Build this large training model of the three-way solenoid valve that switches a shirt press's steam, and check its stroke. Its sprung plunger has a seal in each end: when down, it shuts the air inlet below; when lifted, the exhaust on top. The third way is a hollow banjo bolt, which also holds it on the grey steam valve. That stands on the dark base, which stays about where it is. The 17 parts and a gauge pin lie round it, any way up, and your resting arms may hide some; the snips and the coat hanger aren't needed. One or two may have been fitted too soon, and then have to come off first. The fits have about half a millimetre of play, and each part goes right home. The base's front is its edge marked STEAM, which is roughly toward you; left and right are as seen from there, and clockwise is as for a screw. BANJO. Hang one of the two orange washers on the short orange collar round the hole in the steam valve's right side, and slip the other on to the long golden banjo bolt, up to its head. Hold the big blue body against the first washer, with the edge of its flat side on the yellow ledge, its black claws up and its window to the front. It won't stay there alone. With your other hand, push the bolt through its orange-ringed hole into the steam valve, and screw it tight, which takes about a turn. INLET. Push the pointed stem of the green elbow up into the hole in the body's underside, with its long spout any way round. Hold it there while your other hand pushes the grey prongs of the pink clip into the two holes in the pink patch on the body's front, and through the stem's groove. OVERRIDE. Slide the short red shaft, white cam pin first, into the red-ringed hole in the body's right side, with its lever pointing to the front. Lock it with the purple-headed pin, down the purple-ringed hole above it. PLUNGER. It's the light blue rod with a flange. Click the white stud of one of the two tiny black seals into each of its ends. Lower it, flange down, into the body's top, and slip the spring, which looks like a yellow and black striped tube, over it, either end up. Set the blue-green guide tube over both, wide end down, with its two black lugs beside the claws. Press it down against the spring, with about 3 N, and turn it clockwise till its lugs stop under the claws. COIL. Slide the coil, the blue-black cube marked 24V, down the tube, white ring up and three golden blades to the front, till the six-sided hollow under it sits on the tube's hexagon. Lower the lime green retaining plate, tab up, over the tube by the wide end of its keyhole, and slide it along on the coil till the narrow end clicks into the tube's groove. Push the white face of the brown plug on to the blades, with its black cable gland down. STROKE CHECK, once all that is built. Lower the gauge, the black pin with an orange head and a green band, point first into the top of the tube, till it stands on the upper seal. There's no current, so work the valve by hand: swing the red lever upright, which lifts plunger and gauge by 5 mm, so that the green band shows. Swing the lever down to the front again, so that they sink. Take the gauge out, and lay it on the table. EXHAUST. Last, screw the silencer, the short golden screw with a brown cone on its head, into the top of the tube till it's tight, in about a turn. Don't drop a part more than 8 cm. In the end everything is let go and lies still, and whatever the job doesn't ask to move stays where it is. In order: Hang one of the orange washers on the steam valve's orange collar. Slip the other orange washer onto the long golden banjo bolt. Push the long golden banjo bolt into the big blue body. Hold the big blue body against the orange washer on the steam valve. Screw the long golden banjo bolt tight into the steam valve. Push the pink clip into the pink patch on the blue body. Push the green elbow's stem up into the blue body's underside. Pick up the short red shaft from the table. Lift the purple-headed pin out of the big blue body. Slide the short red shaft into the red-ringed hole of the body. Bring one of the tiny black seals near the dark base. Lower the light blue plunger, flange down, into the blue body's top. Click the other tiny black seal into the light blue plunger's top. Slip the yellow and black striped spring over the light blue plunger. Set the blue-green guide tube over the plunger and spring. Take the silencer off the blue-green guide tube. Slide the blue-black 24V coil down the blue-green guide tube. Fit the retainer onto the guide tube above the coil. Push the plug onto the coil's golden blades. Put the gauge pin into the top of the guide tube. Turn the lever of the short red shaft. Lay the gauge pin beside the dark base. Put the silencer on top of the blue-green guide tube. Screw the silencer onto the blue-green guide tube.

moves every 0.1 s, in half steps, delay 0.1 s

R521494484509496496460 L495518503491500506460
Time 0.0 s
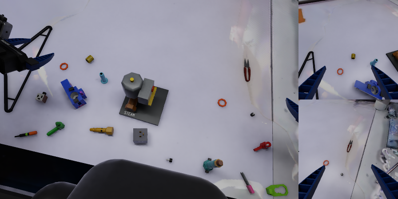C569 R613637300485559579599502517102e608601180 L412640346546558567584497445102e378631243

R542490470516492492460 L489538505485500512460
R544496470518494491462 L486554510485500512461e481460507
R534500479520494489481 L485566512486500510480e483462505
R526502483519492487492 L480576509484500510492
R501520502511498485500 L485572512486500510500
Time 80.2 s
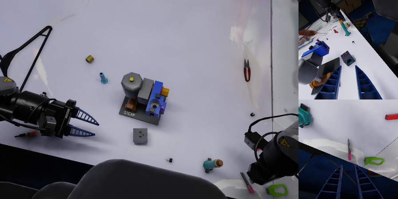C569 R586676242504595470595505531025e610580214 L456661282593531479467541415030e375589259

R504522484497494495500 L467512494495480495500
R503516487497496495500 L474510494493486498500
R503514489497496497500 L478508495495490497500
R501512489497496497500e497494511 L483506498497490497500
R502510493e497492511 L487506497496492499500
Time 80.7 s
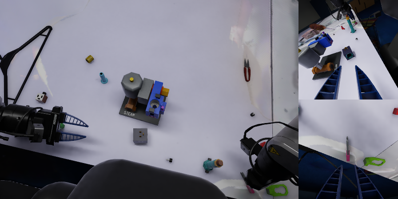C569 R587680239509594468594502534025e610582216 L449663282596528490479539410030e373588255

R503506497499496498500 L489504497498492499500
R503508497499496496500 L489504499499492498500
R501508496 L489504497498494499500
R500508494 L489504499498494499500
R501506496 L494502500
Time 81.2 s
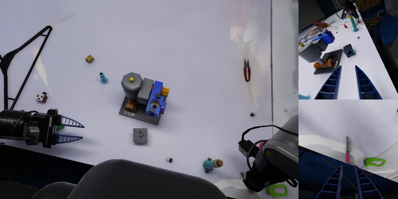C569 R588682238512594468593500536025e610582217 L446664281596527496485538409030e373588254

hold
hold
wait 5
R502518493 L492504502494492500500
R503538487501498498500 L486508502487482499500
R503544481 L465516499482474501500
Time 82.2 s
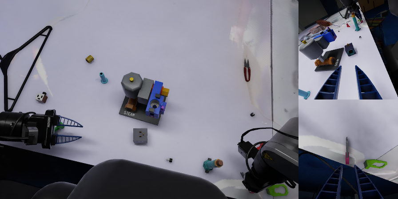C569 R589686237513594469593499536025e610583217 L445665282597526501492534406030e372588253

R501540481 L448522499480468503500
R503524489 L434526499481470505500
R503510495 L431528497483472505500
R502504499 L446522498486478504500
R502502499500500500475 L445522496488480503500
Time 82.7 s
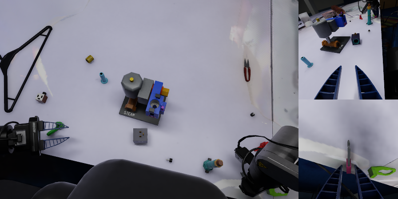C569 R589692235513594469593499537025e610585218 L431670282593530521516519403030e371587249

R502502499500500500475 L435526498486478504500
R502500499500500500489 L437530496487478505500
R502500499500500500492e498490507 L450524497489480505500
R502500499500500500492e496488507 L456522497491482504500
R502500499500500500492 L456520499491484504500
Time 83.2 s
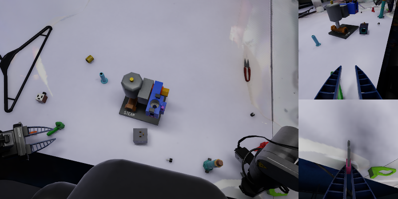C569 R589692235513594469593499537008e610584218 L416676282587536535534510406030e370588248

L456520497491484504500
R496470501497502505492 L463520499492482502500e494508485
R490442501496504509492 L468522498490482503500e494508485
R498456509502504506492 L481514497495490503500
R492456508500504508492 L485508500497494503500
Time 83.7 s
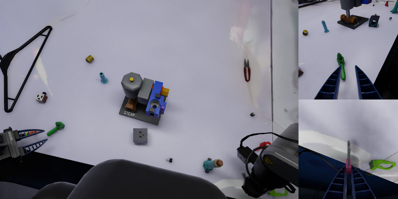C569 R587685234508594467594504535008e610581216 L408681281580541544546505411030e370590246

R478440504496506516492 L483508505496490501500
R478430512498508517492 L478512502494488502500
R490454511501506510492 L487510497496494501500
R485458514501506510492 L494508500497496503500
R470444510496506518492 L497506503
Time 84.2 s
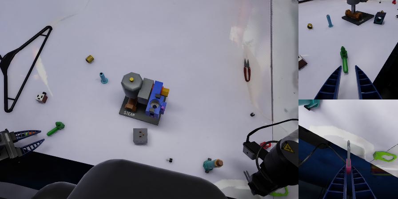C569 R581672234494593463594518530008e610576211 L404683282576543548552503415030e370590246

R469436516499508519492 L497504503498496501500
R483458513501506510492 L497504503
R477462516499506511492 L498506501496496501500
R459450517497508519492 L498506501496494501500
R456444522499508521492 L498504501498494501500
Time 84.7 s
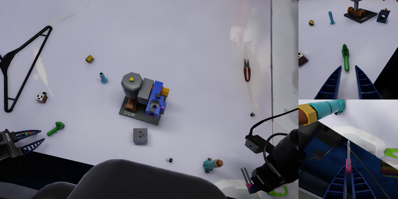C569 R573659237477589461591533523008e609574210 L404684283574545550555501417030e370590245

R473464515499506513492 L498504501
R472468518499506513492 L498504501499498502500
R453460518499508519492 L496506501497496503500
R448456524499508521492 L497506503497496503500
R467472517499506513492 L499504502
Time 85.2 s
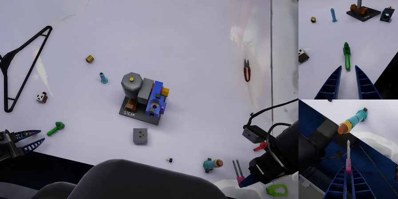C569 R561648242460583462586548516008e608572213 L403685283571547552558501419030e370589245

R463476518500506515492 L499502502498496501500
R446470522497508521492 L497504503498494501500
R439468528498510523492 L497506503498494501500
R466482519499506513492 L498504501
R464488520500506515492
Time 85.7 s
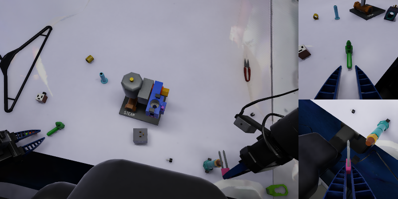C569 R550642246446576463579561510008e608572216 L402686284569548554561500421030e370589245

R445482527500510523492
R439482528500510523492
R439490528500510523492
R436494531500510525492
R443496527500510523492
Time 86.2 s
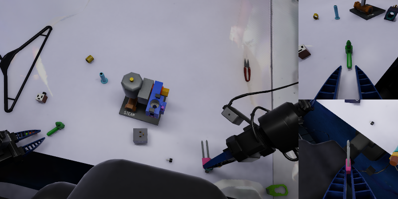C569 R534639254428562469565576503008e607575221 L402686284569548554561500421030e370589245

R443502527500510523492
R438508531501510527492
R445510527500510523492
R449518526500510523492
R444524529503510526492
